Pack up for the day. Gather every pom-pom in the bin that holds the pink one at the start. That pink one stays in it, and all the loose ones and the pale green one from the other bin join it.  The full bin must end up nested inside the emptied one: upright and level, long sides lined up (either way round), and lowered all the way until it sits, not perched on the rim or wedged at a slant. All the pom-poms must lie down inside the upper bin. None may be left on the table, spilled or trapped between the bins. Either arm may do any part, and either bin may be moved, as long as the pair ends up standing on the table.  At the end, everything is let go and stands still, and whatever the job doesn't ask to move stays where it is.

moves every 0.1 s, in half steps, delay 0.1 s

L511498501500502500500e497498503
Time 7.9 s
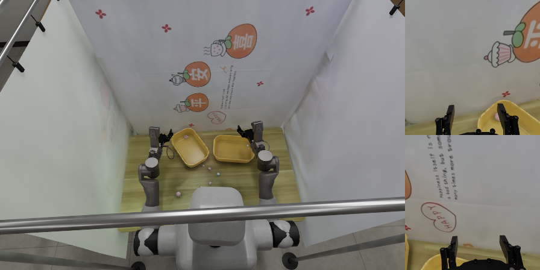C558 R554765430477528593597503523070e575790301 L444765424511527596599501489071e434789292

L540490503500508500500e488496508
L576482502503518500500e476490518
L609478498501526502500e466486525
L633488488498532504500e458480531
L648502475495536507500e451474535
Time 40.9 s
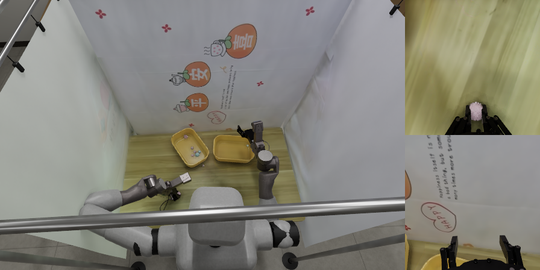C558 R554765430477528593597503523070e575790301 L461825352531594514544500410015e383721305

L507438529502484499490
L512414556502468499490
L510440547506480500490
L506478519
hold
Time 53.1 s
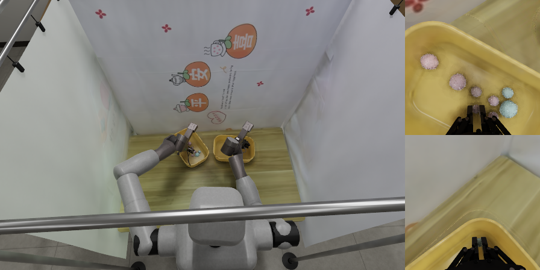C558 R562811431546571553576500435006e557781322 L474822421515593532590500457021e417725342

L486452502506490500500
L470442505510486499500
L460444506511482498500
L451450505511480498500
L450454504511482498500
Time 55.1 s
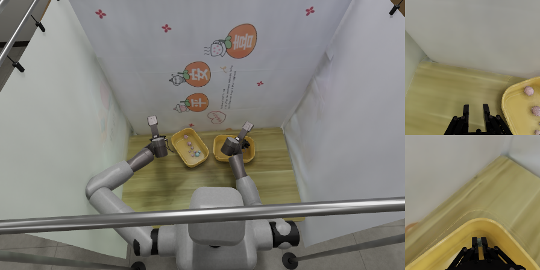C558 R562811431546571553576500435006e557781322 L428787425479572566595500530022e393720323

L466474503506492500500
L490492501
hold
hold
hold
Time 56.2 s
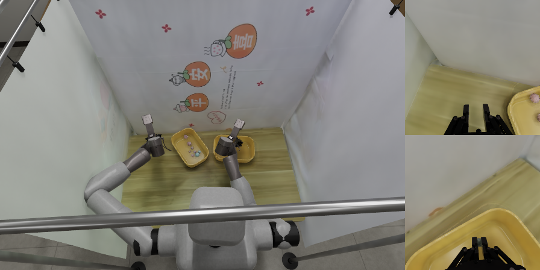C558 R546803430537572559585499448006e550780321 L425785425477571567595500532022e392720321

R431480497500478500500
R432482498501480502500
R431486497500480503500
R431486497498478501500
R429486498500478500500
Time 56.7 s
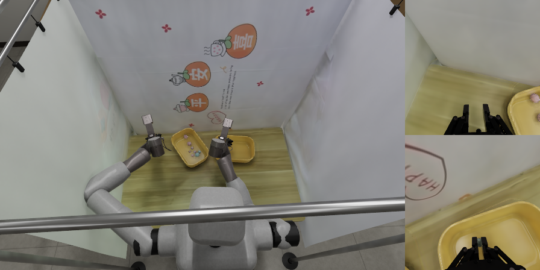C558 R529800429524573564594499466006e548779321 L425785425477571567595500532022e392720321

R429488498500478500500
R429496498500478500500
R432498498500480500500
R431504497500480500500
R432506498500478500500
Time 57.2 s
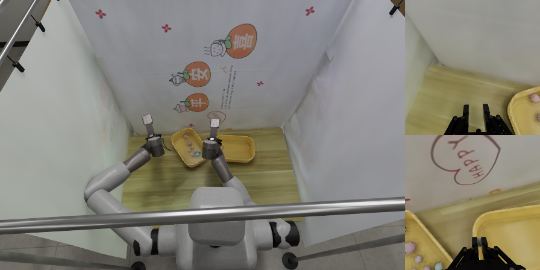C558 R509799428509573568599500487006e548778324 L425785425477571567595500532022e392720321

R434514497497478500500
R436518497499480498500e513488524
R439522497500480500500e518488524
R446526502502478499500
R450536501499480498500
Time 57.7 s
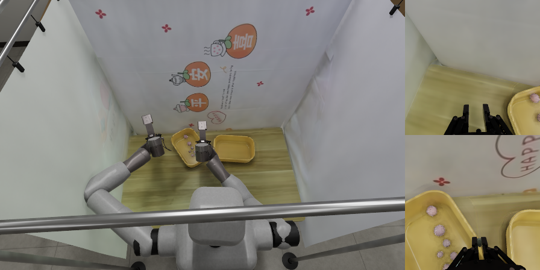C558 R492806427495574567600501507006e550775328 L425785425477571567595500532022e392720321

R455542500499480498500
R462548502502480499500e524488524
R469554501502480499500e529486528
R483552504502486496500
R487546503500494497500
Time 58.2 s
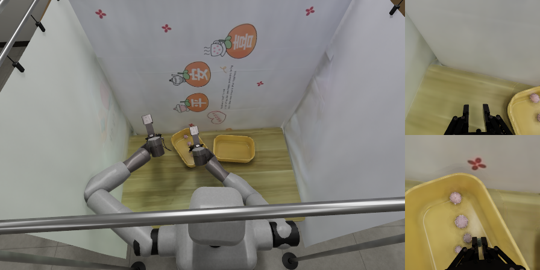C558 R482819426484574565597501523006e553773332 L425785425477571567595500532022e392720321

R494524502500498497518
R498502501500500500518
R501470502498504504512e509490513
R502448499497508508500e510490515
R532426485496518514500
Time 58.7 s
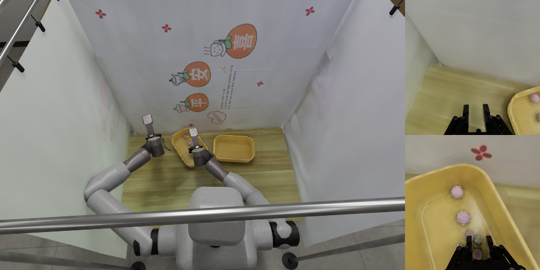C558 R484815425485576563598504518023e555774330 L425785425477571567595500532022e392720321

R558422463491526521500
R573432450490528525500
R575438446488526526500
R546466468492516515500e521518476
R512490492498504504500e514502498
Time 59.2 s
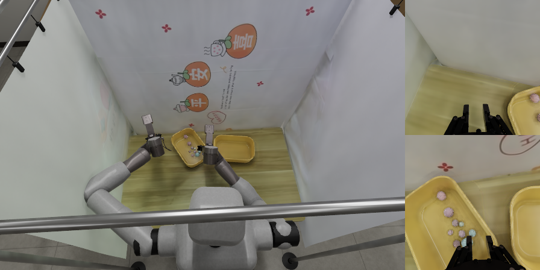C558 R498801415484579560598521498023e560780325 L425785425477571567595500532022e392720321

hold
hold
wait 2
R510508494497510508500
R521518487492518515500
R524526482490522516500
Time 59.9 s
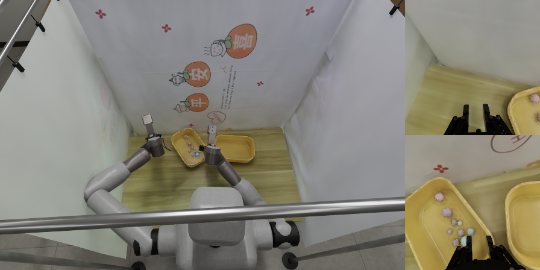C558 R500803414484579559596526492023e561781323 L425785425477571567595500532022e392720321

R523526480490522516500
R523526480490522519500e524512482
R521526482490522519500e528510483
R513528491495512507500
R495530497
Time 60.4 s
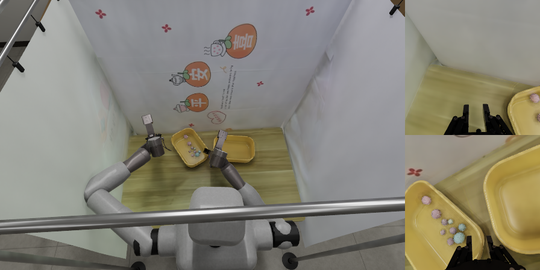C558 R504809411482581556589538473023e565784319 L425785425477571567595500532022e392720321

R490532501
R490534501e511496506
R492524499498500501477e515494511
R498510501499500498477
R501502502502500499489
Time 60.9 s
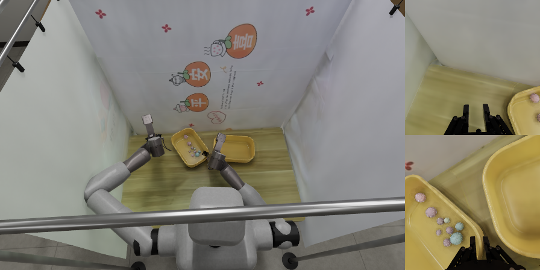C558 R502815411482581556589537473009e566783319 L425785425477571567595500532022e392720321

R500500500500500500493
R500500500500500500493
R500502500500500500493e515494511
R500492500e514492517
R501480502
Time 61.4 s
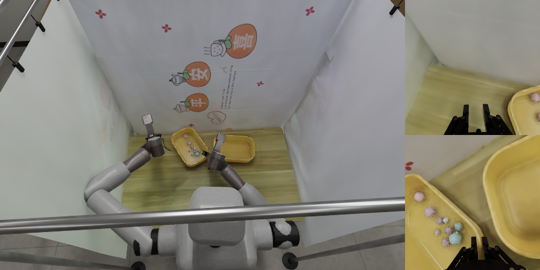C558 R502815411483581556589537473009e569781322 L425785425477571567595500532022e392720321

R498450501
R496424501
R491400505
R509388511503502495493e626278672
R533414522506504489493e575334607
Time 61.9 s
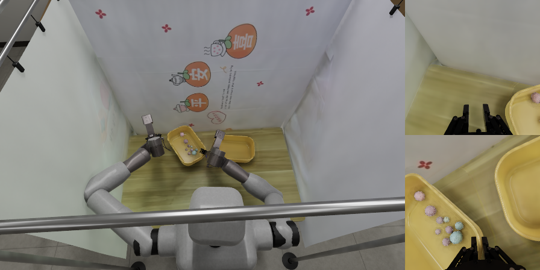C558 R498800408478582552588540473008e579769335 L425785425477571567595500532022e392720321

R535450528508504491493e533420541
R511488509
hold
hold
hold
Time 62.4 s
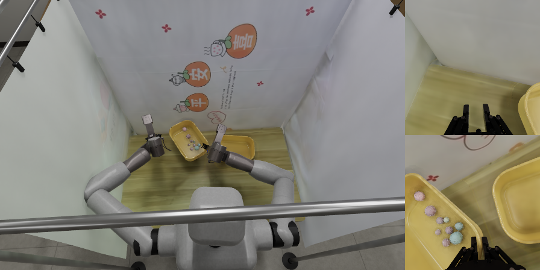C558 R502794411482581555589537474008e588752346 L425785425477571567595500532022e392720321

hold
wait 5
R525498507500492500493
R549496513502484499493
R568494520503482500493
R568492520501480502493e575466477
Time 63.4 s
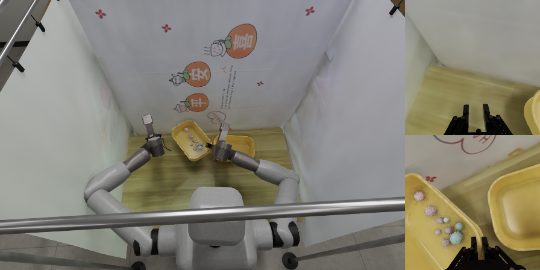C558 R509794413476581554591538483008e595750343 L425785425477571567595500532022e392720321

R564494519502484499493e562468480
R565492523503482497493
R565494520502478499493
R565494523502484499493
R565496523500482500493
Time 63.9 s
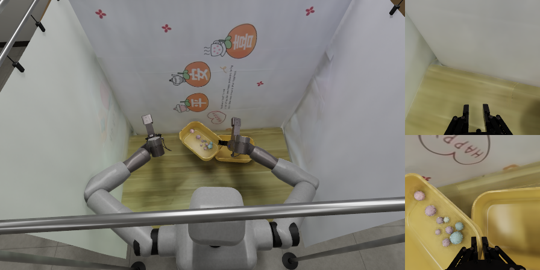C558 R525793418467581549593537500008e609744337 L425785425477571567595500532022e392720321

R566496524500478500493
R568496526502484499493e524494479
R565498526502482499493e520498483
R565502523500478500493
R565504523500484497493
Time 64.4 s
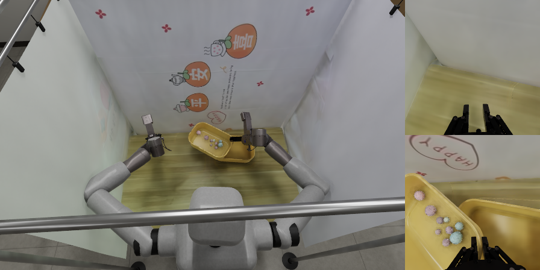C558 R542793424457581541590537522008e616740333 L425785425477571567595500532022e392720321

R563500527502482499493
R563500527500476500493
R562502526499484498493
R558502524502482499493
R554504522502478499493
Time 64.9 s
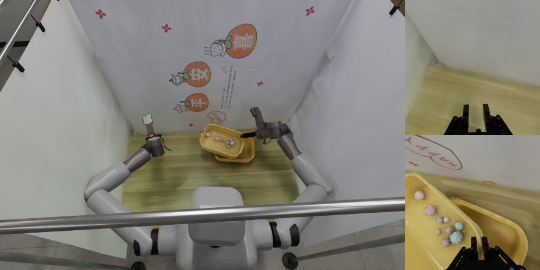C558 R556793429449580532584537541008e617735334 L425785425477571567595500532022e392720321

R552504521499484498493e491460521
R530500516500492500493e493468517
R529500515502492496493
R523502512500488497493
R523502512500490500493
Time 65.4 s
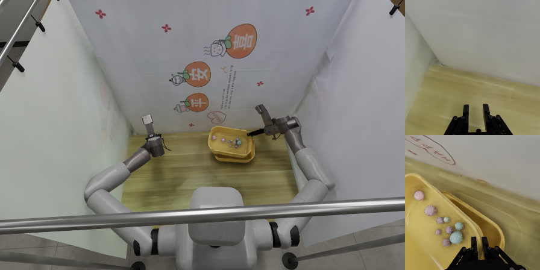C558 R564794432447581526579536550008e615730337 L425785425477571567595500532022e392720321

R519500510500492500493
R518502508
R512500508502496499493
R511502506502494499493
R514502507500494500493
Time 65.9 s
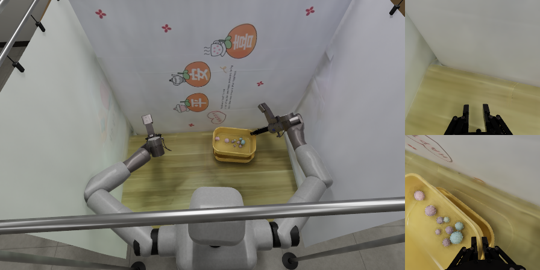C558 R568794434446581523576536554008e613728339 L425785425477571567595500532022e392720321

R511502506500494500493
R507500505
hold
hold
hold
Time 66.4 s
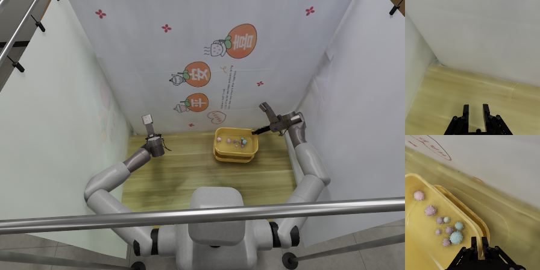C558 R569794435445581522575536555008e610728341 L425785425477571567595500532022e392720321

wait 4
R495516497496502498493
R489530494493502495493
R489540494495500497493
R495540497
R500538497
R500530497
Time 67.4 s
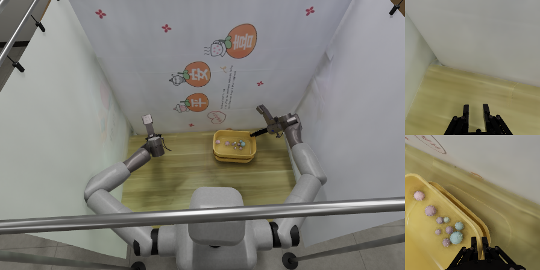C558 R568802434447582520576536555008e608730342 L425785425477571567595500532022e392720321

R500524497
R499520498
R499520498
R499514498
R502514499
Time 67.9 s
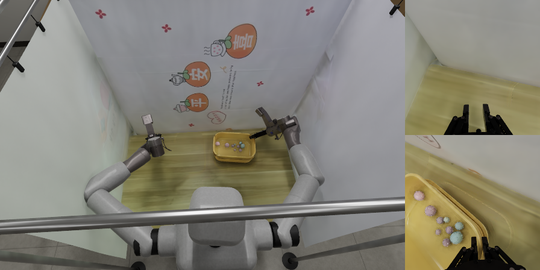C558 R568806434447582520576536554008e607732343 L425785425477571567595500532022e392720321

R500514500
R500516497
R497510497
R500506497
R499502498
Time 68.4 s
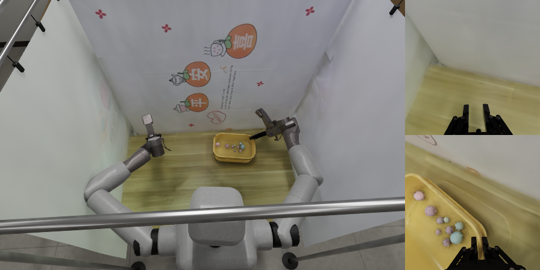C558 R568808434447582520576536554008e607733343 L425785425477571567595500532022e392720321

hold
hold
R499502498
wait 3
R500500500500500500514
R500498500500500500514
R501496502500500500511
R503494500
R511472506
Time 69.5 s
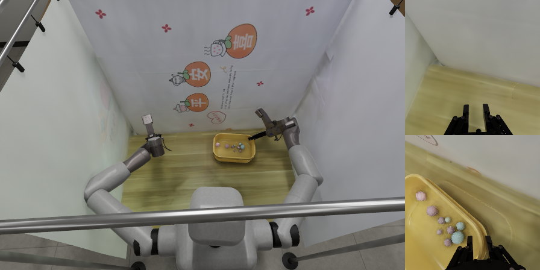C558 R568808434446582520576536554021e607732343 L425785425477571567595500532022e392720321

R519450513
R546426516
R565416510
R566426509
R555442508
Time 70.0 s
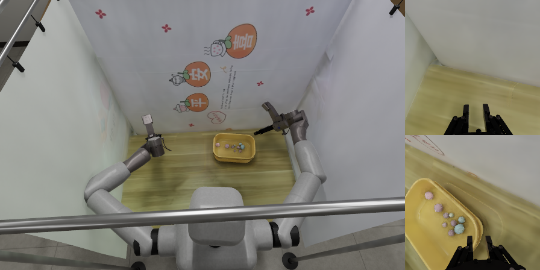C558 R579790436446582519575537554021e608725344 L425785425477571567595500532022e392720321

R529470506
R512490505
hold
hold
hold
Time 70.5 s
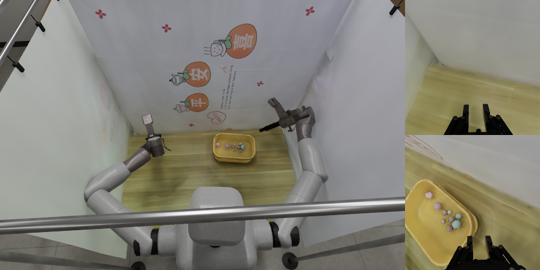C558 R581788436446582520576537554021e608723344 L425785425477571567595500532022e392720321

hold
hold
hold
hold
hold
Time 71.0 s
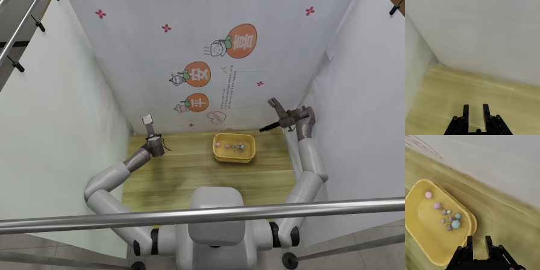C558 R581788436447582520576536554021e608723344 L425785425477571567595500532022e392720321

hold
hold
hold
hold
hold
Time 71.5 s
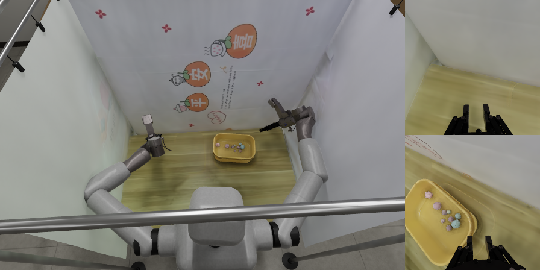C558 R581788436447582520576536554021e608723344 L425785425477571567595500532022e392720321

done
